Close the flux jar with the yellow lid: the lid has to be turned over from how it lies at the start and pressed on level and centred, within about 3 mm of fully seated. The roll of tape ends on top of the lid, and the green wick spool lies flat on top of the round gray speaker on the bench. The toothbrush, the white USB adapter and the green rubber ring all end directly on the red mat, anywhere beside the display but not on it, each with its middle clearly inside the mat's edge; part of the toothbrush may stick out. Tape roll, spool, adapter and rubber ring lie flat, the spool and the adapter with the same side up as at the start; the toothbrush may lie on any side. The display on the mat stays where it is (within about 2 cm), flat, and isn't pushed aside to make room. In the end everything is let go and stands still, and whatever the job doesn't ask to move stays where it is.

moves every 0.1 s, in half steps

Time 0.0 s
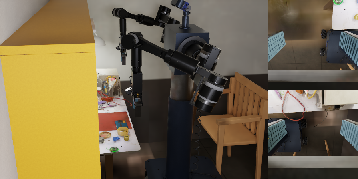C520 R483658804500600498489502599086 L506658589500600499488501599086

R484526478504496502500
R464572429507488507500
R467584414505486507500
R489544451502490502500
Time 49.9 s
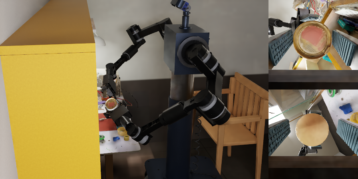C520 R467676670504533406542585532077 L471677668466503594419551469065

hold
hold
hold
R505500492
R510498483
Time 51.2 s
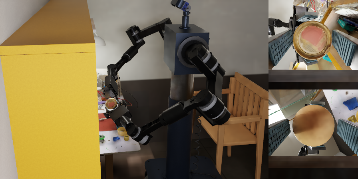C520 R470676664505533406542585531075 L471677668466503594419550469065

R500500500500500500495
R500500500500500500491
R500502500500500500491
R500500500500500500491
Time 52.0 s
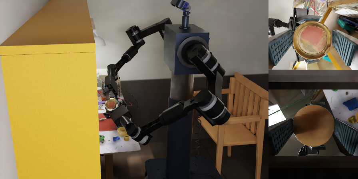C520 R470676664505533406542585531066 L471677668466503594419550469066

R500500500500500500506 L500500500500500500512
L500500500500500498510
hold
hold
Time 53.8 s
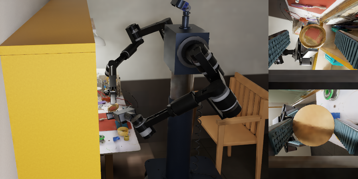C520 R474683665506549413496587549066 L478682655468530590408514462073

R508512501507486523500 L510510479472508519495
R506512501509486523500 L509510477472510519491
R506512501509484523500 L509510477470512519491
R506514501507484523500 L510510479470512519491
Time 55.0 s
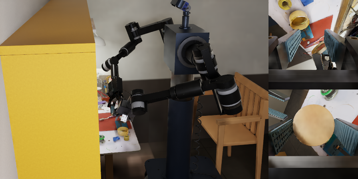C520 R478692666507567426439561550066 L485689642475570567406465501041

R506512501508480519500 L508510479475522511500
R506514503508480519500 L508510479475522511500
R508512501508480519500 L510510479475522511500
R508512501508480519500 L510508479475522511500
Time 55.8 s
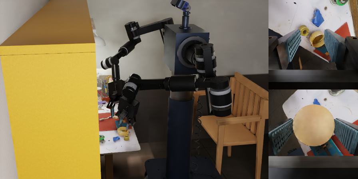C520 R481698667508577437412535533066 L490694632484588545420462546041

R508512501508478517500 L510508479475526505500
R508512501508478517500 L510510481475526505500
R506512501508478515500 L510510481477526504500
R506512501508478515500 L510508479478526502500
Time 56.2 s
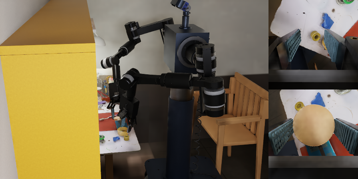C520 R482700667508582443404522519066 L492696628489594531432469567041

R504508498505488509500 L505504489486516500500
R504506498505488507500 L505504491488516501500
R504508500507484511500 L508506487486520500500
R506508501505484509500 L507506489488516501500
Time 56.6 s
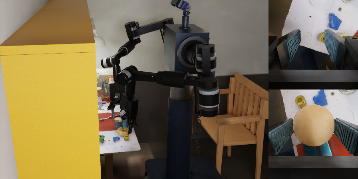C520 R483702667508585448402515509066 L493697625492597523442476578041

R504508500503486508500 L505506489488514501500
R504506500503488508500 L506506487488516499500
R504506500505488507500 L507504491488516499500
R504506500506490505500 L505504492490512499500
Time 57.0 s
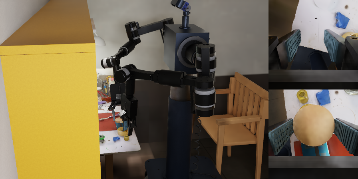C520 R484703667508587451400510501066 L495698623494599516450484585041

R502504500504490504500 L503504492492512499500
R502504500501490506500 L503504492492512499500
R502504500502492504500 L505502492492510499500
R502506502504492504500 L505502492494508499500
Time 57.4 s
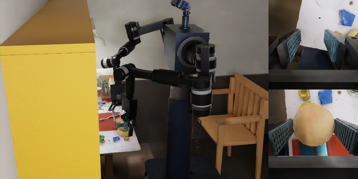C520 R484704667508588453400506494066 L496699621496599510457489590041

R502504500504492504500 L503502494494508499500
R502502500502494504500 L503502494494508499500
R502502500 L502502496496506500500
R500504500502496502500 L500502496496504500500
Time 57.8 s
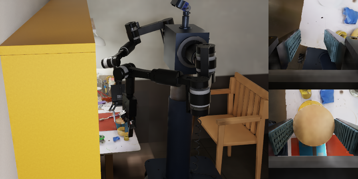C520 R484705667508589455401504490066 L496699620497600507462492592041

R500504500502494502500 L500502496496506498500
R502502500502494502500 L502502496496506498500
L502502496496504500500
R502502500502496502500 L502502496496506500500
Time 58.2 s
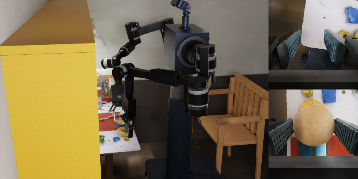C520 R485706668508589456401503487066 L496700619498600504465495594041

R500504500502494502500 L502502496496506500500
R502502500502494502500 L502502496496506500500
R502502500502496502500 L502502496496506498500
R502502500502494502500 L502502496496506498500
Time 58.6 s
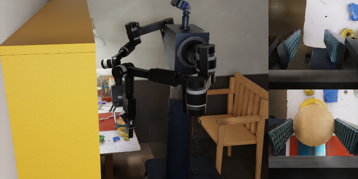C520 R485706668509590458402501482066 L497700619499600502470498595041

R500502500502494502500 L500502496496506500500
R500502498 L500500496
hold
hold
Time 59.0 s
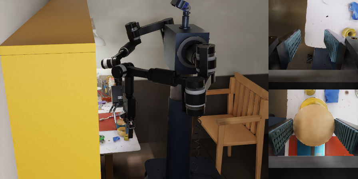C520 R485706667509590458402501481066 L497700618499600500472500596041

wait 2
R503502490
R504506480
R507508475
R507508477
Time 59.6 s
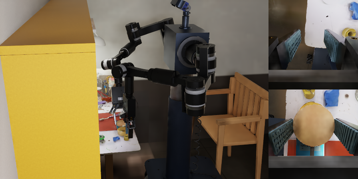C520 R485707664508591458402500481066 L497700618499600500472500596041

R506506479
R506506479
R506506481
R506508485
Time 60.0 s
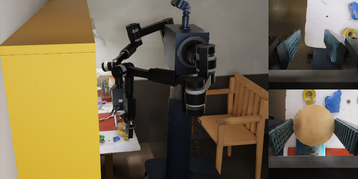C520 R486709660508591458402500481066 L497700618499600500472500596041

R503514492
R500518498
R500516500
R502514500
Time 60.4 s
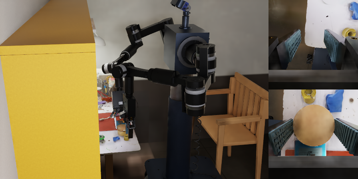C520 R487712659509591458402500481066 L497700618499600500472500596041

R502510500
R500508500
R500508500
R500508498
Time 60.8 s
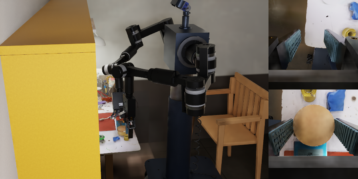C520 R487714659509591458402500481066 L497700618499600500472500596041

R500506500
R500506500
R500504500
R500504500
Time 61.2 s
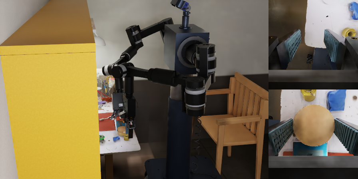C520 R487715659509590458402500481066 L497700618499600500472500596041

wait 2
R500498500
R500496500
R500498502500500500514
R500500500500500500511
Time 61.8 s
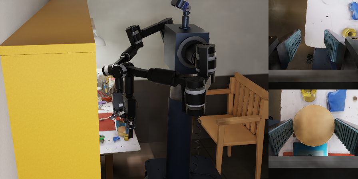C520 R487715659509590458402500480070 L497700618499600500472500596041

R500500500500500500509
hold
hold
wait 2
R500490500
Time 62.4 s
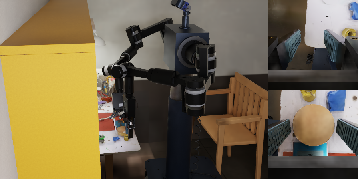C520 R487714659509590458402500480075 L497700618499600500472500596041

R500480500
R500476500
R500476500
R500476500
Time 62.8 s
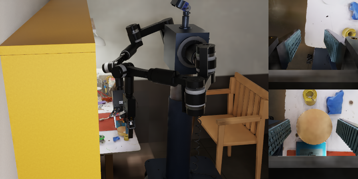C520 R487710659509590458402500480075 L497700618499600500472500596041

R500476500
R500486500
hold
hold
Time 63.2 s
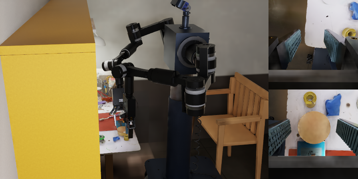C520 R487707659509590458402500480075 L497700618499600500472500596041

hold
R495498509502502500500
R486488539504506500500
R473476577508510501500
R461466610512514501500
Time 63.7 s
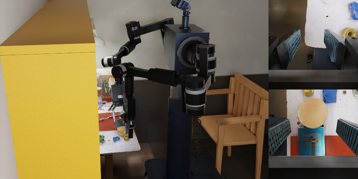C520 R484704670507592462401501486075 L497700618499600500472500596041

R463458631514518502500
R472454640514520502500
R480452639514520502500
R488456625512520503500
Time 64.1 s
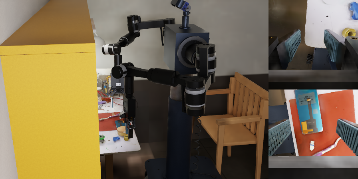C520 R480695698501596471400501500075 L497700618499600500472500596041

R495466598510516503500
R499480560506508503500
R498492522
R500498504
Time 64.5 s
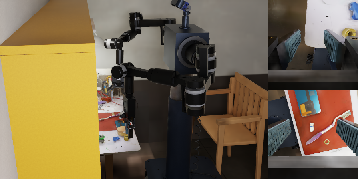C520 R479691708498597474400500506075 L497700618499600500472500596041

hold
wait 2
L491512525499518506500
L478532590498560520500
L477538652499588528500
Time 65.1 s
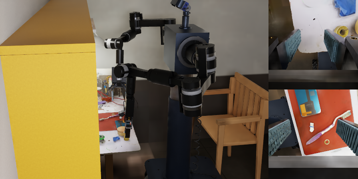C520 R479691708498597474400500506075 L493704630490599500500500600041

L490526640501574524500
L498510568501532512500
L500502514500506502500
hold
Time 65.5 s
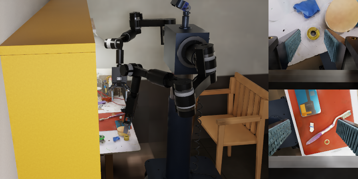C520 R479691708498597474400500506075 L493706643483598504524500597041

hold
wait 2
L498512500
L496524500
L496526500
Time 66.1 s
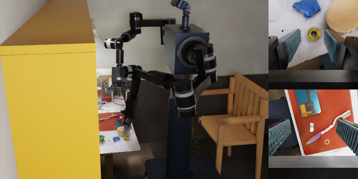C520 R479691708498597474400500506075 L492709643483598504523500597041

L496526500
L498528500
L498528500
L500522500
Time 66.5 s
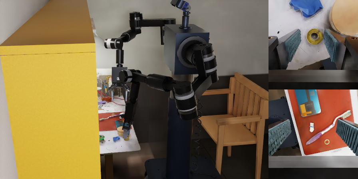C520 R479691708498597474400500506075 L492715643483598504523500597041

L500516500
L500512500
L500508500
L500504502500500500495
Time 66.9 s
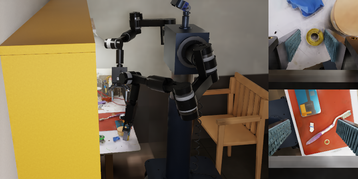C520 R479691708498597474400500506075 L492717643483598504524500597041

L500500502500500500495
L500500500500500500495
L500500500500500500495
L500500500500500500495
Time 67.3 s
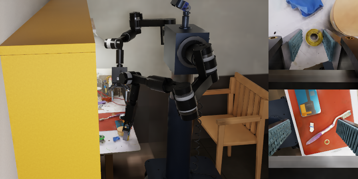C520 R479691708498597474400500506075 L492717643483598504524500597033

L500500500500500500495
L500500500500500500495
L500500500500500500495
L500500500500500500495
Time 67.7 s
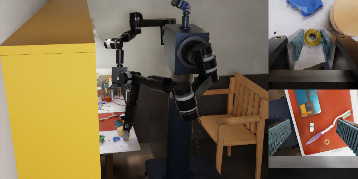C520 R479691708498597474400500506075 L492717643483598504524500597028

L500500500500500500495
L500500500500500500495
L500500500500500500495
L500494500500500500507
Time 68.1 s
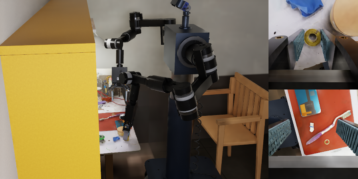C520 R479691708498597474400500506075 L492717643483598504524500597027

L500490500
L500480500
L500474500
L498472500
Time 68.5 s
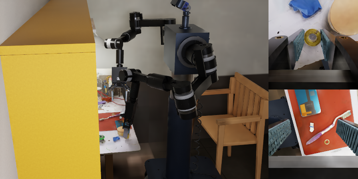C520 R479691708498597474400500506075 L492713643483598504524500597027

L500472500
L500472500
L500472500
L498472500
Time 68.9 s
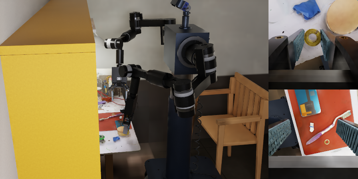C520 R479691708498597474400500506075 L492707643483598504524500597027

L500472500
L500484498
L500496500
hold
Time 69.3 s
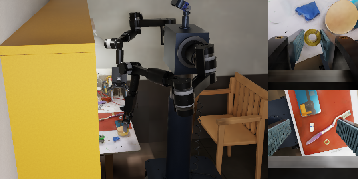C520 R479691708498597474400500506075 L492704643483598504524500597027

hold
L490502519500506500500
L473510565500520500500
L466514605500530500500
L477510596500526500500
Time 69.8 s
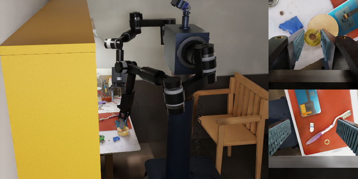C520 R479691708498597474400500506075 L486706657484598506537501593027

L493504547502512500500
L501500510
hold
hold
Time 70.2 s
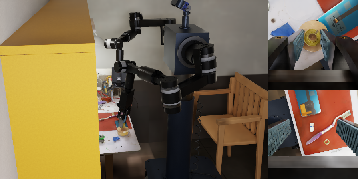C520 R479691708498597474400500506075 L486706660484598507540500592027

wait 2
L500504500
L500506500
L500508500
L500508500
L500508500
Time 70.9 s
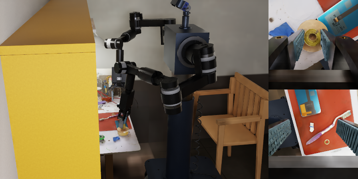C520 R479691708498597474400500506075 L486708660484598507540500592027

L500506500
L500504500
L500504500
L500502500498500500514
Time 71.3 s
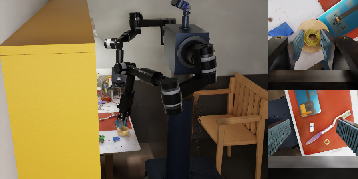C520 R479691708498597474400500506075 L486708660484598507540500592028

L500500500498500500511
L500500502500500500508
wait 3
L500494500
L500490500
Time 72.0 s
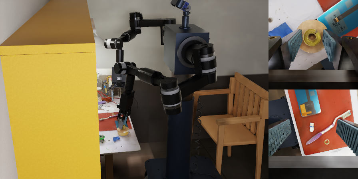C520 R479691708498597474400500506075 L486708660484598507540500591036

L500482500500500500524
L500474500500500500524
L500472500500500500519
L500472500500500500505
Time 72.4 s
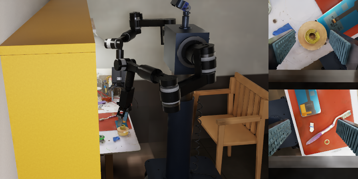C520 R479691708498597474400500506075 L486703660484598507540500591059

L500484500
L500496500
hold
hold
L499496488
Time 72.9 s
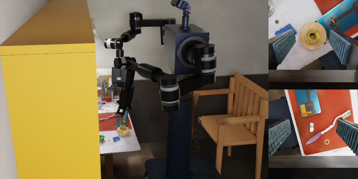C520 R479691708498597474400500506075 L486701660484598507540500592059

L497488457
L497480421
L500470395498498500500
L507464386
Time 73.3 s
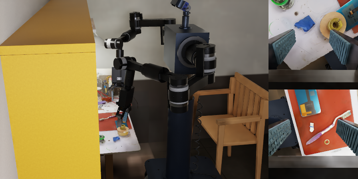C520 R479691708498597474400500506075 L486697643484599506541501591059

L514462391
L520466408
L520472430
L513482459502498500500
